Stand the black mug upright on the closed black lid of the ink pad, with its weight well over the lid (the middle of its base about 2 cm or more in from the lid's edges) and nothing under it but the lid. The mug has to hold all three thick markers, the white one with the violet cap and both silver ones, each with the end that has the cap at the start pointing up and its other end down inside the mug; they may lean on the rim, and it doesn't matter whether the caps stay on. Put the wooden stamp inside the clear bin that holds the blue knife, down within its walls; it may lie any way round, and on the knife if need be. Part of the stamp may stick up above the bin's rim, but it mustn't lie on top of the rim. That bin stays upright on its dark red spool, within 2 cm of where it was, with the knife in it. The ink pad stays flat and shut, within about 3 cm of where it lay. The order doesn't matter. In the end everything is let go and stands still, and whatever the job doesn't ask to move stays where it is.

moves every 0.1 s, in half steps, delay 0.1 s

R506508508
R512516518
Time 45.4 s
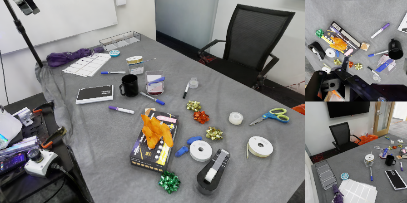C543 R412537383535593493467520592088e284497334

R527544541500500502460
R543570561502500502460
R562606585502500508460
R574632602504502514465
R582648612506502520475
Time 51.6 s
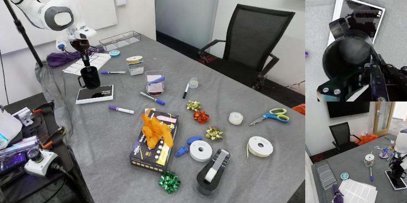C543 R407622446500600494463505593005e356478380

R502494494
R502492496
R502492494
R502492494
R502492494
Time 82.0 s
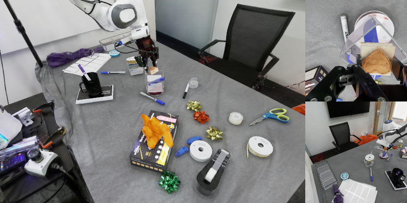C543 R492622439521596480572498569051e387504399

R508490486492498502490
R506492486492498502490
R504494488492498502490
R504496492
hold
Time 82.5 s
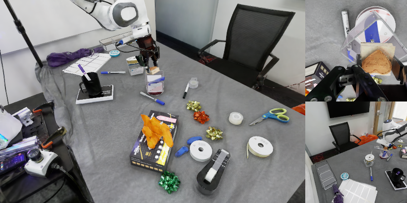C543 R493621438521595478571501570051e387504399

hold
hold
hold
hold
hold
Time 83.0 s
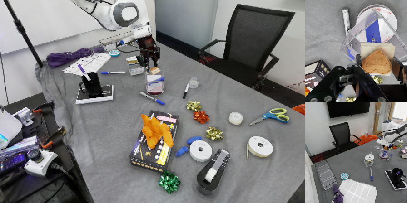C543 R493621437521595477571502570051e387505400

hold
R502506502500504500490
R506516502500506500490
R508536504500506500490
R508554504502506498490
R506560506502506498490
R506558506504506498490
R510546510506506496490
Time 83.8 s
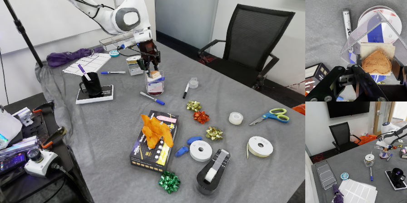C543 R493628437519595474571504570051e389508401

R510534510506504496490
R510522510506504496490
R506518506506504496490
R502516506506504496514
R502514504506504496509
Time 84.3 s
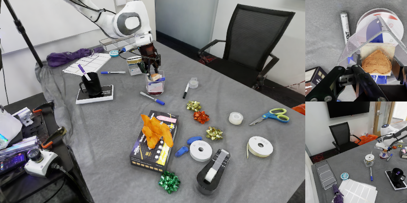C543 R494631437520595474571504570051e390511402

R498504506506504496509
R496492510506504496500
R492468512506504496500
R488448514508506496500
R492430486512504502484
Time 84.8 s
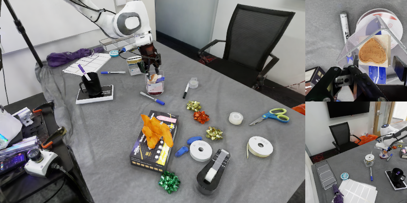C543 R494630438520595474571504570060e390510402

R495422456516504510484
R502430414527500527487
R509444384539496541500
R517478370549492549500
R525504371553490551500
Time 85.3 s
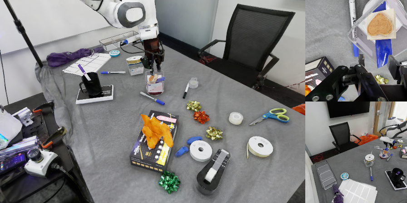C543 R497620427509598484571505571043e392506393

R528550403555490549500
R531586439555490547500
R530614483545492535500
R530628513533494525500
R525606531522498512500
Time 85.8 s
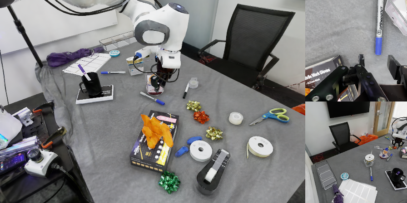C543 R500629405480597511565504576043e405514376

R519574538514500506500
R515534534510502502500
R513506526510502500500
R510492516508504500500
R508490512508504500500
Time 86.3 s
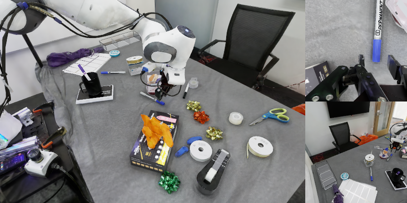C543 R503641408476596516563503578043e412526375

R504492510508504502500
R502496510506504502500
R502498506506504502500
hold
hold
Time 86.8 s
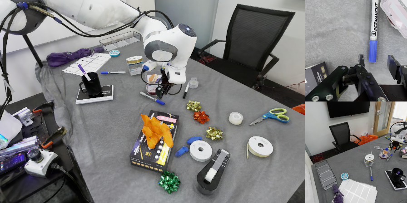C543 R503640409476595518564502577043e412527375

hold
hold
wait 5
R498510502
R496522506
R492546512498502500500
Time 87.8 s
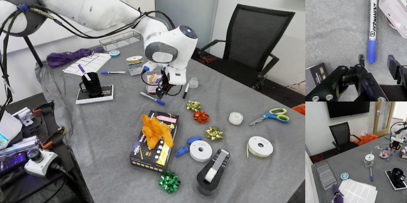C543 R503641410475595520564501577043e412528374

R492568518
R494568516
R500562514498504494500
R506542510498504494500
R508524508500504494500
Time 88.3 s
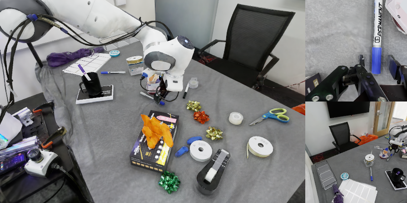C543 R500651411473594519564503577043e414532375

R510512506500504494500
R510506504498502494500
R510506504498502494500
R508508504498502494500
R508508504498502494500
R508508504498502494500
R508508502498502494460
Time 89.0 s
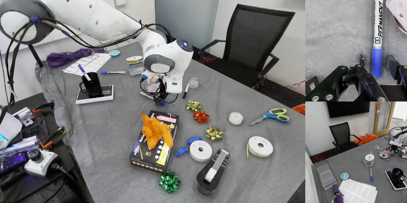C543 R500652412473594520564502577043e414533375

R506506502498502494460
R502506502498502496460
R498504500498502498470
R496500498498502498480
R496498496498502500484
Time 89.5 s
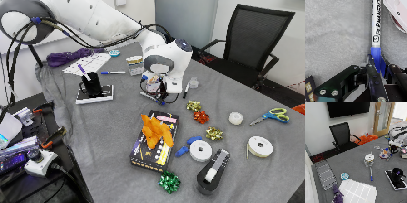C543 R501653413475595520565501576016e414533376

R488494488498502500484
R482490480498502500484
R465466463
R447442449496500498490
R421402452488500490490
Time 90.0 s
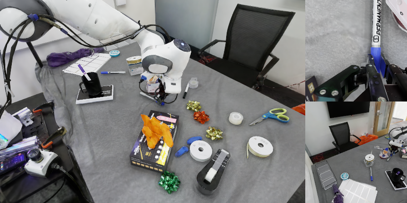C543 R500653411477595519565501576016e412529376

R399364462482498480490
R376342479473496469490
R356334491463496463490
R336342502457496459490
R320360506457498459490
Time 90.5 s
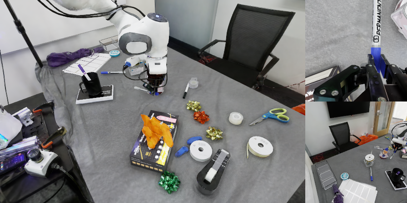C543 R491631409496600506565498576016e397503378

R320376508457498459490
R334376512461498455490
R350374519463498453490
R359374525463500451490
R365376527463500451490
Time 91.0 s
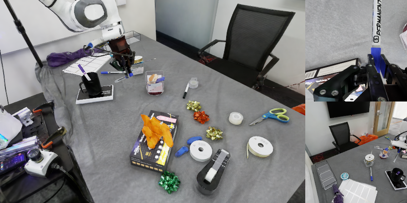C543 R464610415524595479564501577016e366481378

R369376527461502451490
R375382533461502451490
R379386537461502453490
R393408538469502461490
R409428536477502469490
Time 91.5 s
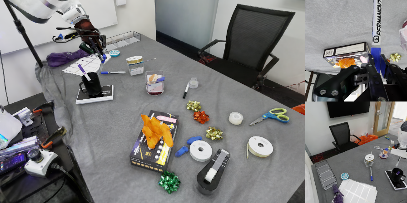C543 R436593425547579460563502578016e348475371

R446458521486502478490
R476480505490502486490
R502484494492504490490
R514482488494504492490
R518478492494502492490
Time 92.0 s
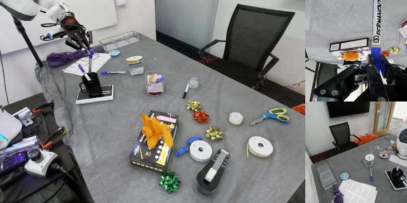C543 R424591430553572456563501578016e344474371

R518478494494502492490
R520478494494502492490
R520476494494502492490
R518478496494502492490
R514482500496502494490
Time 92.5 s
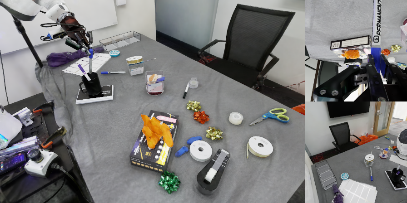C543 R425590429554571454564501577016e344474371

R508490504
R504496504
hold
R502504500
R502504500
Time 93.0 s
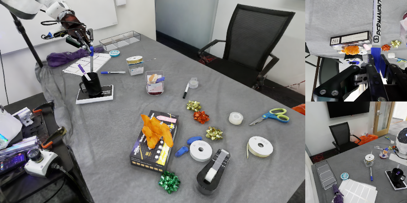C543 R426588429555569453564501577016e344474371

hold
hold
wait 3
R494502506498498498490
R492506512494498494490
R488524516492500492490
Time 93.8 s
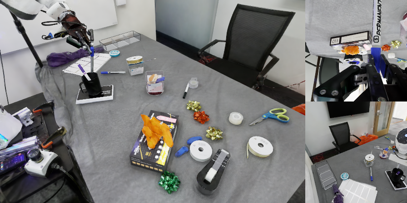C543 R426588429556568453564501577016e345475373

R486542518492500492490
R486574520494500494490
R484596518496500496490
R486598518
R488592518
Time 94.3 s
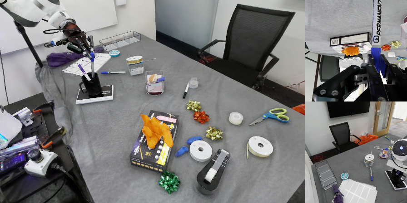C543 R423599431559563450564501577016e349477381

R492572520
R494554518
R496534516
R494520512
R494510510504498502514
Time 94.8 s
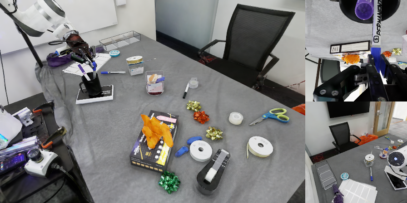C543 R422609432558563449565502576016e353480388

R494504508504498502513
R486496514504498502513
R478488518504498502505
R463480535
R451472547504496504500
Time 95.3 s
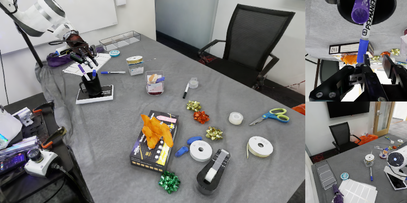C543 R422608434559563450564501577029e353480389

R444494577504488514515
R444516599505480524515
R451550619507464536512
R461580637509454546500
R471604641511444548500
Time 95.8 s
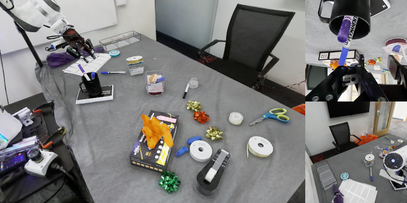C543 R413610453559572463550503586043e353482392

R477614644513440548500
R483618642515438544500
R489616640515436538500
R493608626513448526500
R494600612510460518500
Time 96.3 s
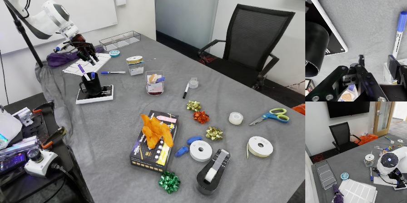C543 R409628476548587487519504598043e359489401

R494580586506474512500
R495562564504484508500
R499538542502490504500
R499518526502492502500
R498506518502492502500
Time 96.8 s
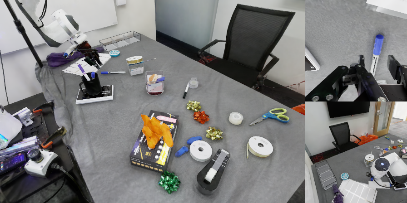C543 R409641487544590495508502600043e366498410

R496500512502492502500
R494498510502492502500
R494498508502492502500
R496498504
hold
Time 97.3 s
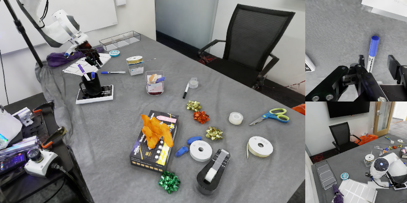C543 R409641489543590497506501600043e366499411

hold
R500500496
R500500494
R498500494
R498498496
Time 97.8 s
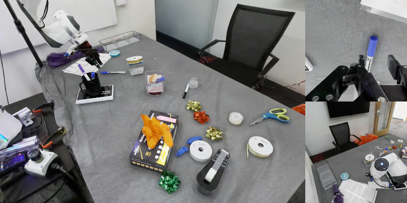C543 R409641490543590497504501600043e366499411

R498498496
R500496498
R500496498
R500496498
R500496498
R500496498
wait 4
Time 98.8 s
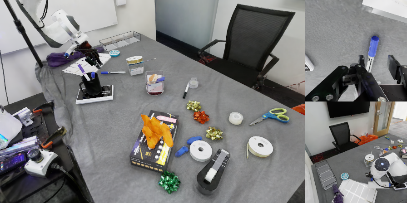C543 R409641489543590497504501600043e366499411

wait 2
R506512504
R510522506
R520546508500502500500
R526570513
R526576515
R524572519
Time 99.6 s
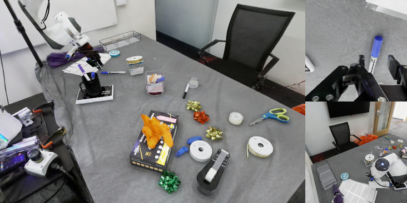C543 R411644488543590497504501600043e367500412

R518556520
R512540522
R508528522
R506522520
R506520518
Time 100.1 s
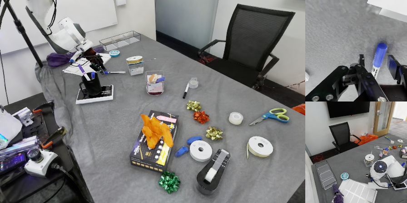C543 R413651488543590497504502600043e369505415

R506520516
R506518514
R506518514
R504518514502502498460
R504516512500502498460
R502514508500502500460
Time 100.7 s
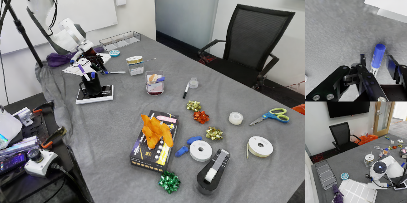C543 R413652489543590497505501600035e369506416

R502508504500500500470
R502500500500500500480
R500496498500500500484
R498484496500500500484
R496472494500500500484
R490434484502502504490
R485394472506504508490
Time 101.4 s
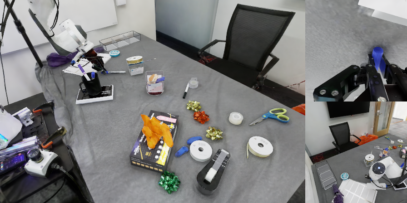C543 R413653490543590497505501600016e369506416

R473352451515514526490
R462322429525522545490
R460314411531526557490
R470352413525518545490
R468372409523516541490
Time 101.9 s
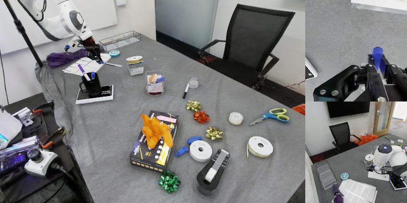C543 R411631488524597506520489597016e369493401

R462410423517512532490
R456414425515514538490
R461424433513512532490
R462410423515516538490
R464420429511512532490
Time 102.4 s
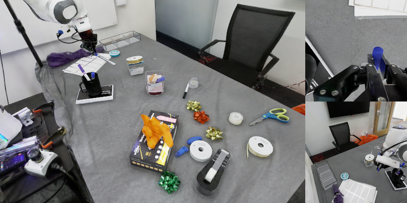C543 R408614480501598518536483592016e362481384

R456400411513518544490
R448382395515522556490
R443372375517526568490
R445366361518526572490
R445400355517522560490
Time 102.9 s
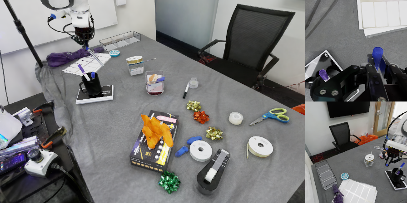C543 R403596466472591529555491583016e350476374

R445434359515516548490
R448478395511508530490
R451506433508504518490
R457510469506500508490
R462504487506498506490
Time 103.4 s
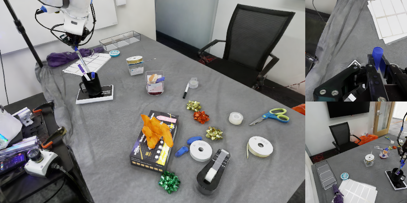C543 R400588445454581537565502576016e341474367

R470494495506498502490
R476490497508498502490
R476488499508498502490
R476488497508498502490
R478490496
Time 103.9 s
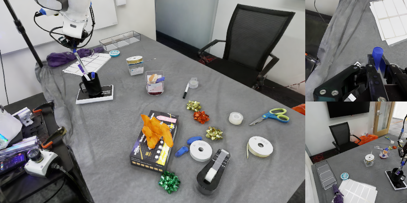C543 R398589444453580538564502577016e341473367

R484492494
R492494496
R498496496
hold
hold
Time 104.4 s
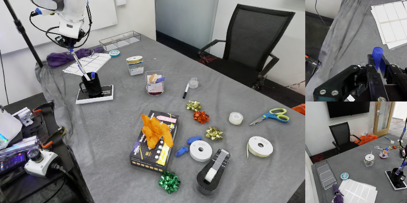C543 R395588443452579539564501577016e338473367

R502502502
R502504504
R502504504
R502502504
R502502502
R502502502
R502502502
R502502502
R504502502
R504500504
R504498504
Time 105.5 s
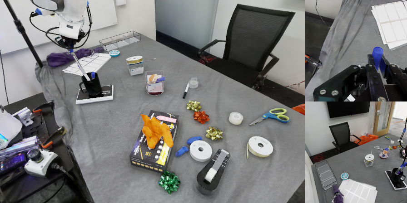C543 R395588443452579539564501577016e338473367

R504498502
R504498502
hold
hold
hold
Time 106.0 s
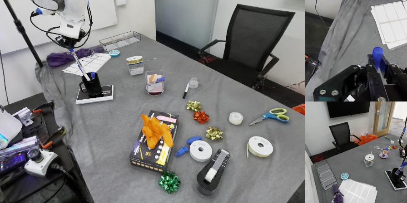C543 R396588444452579539564501577016e339473367

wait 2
R506504496502500502490
R512508490504500506490
R518526488506500508490
R522542486508500510490
R520572486508500510490
R520594488506500506490
R520598492
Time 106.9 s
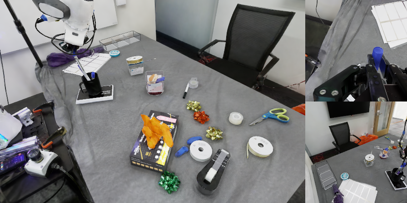C543 R398594441449575541564501577016e346474368

R516592494
R512570496
R512550498
R510530500
R508516500
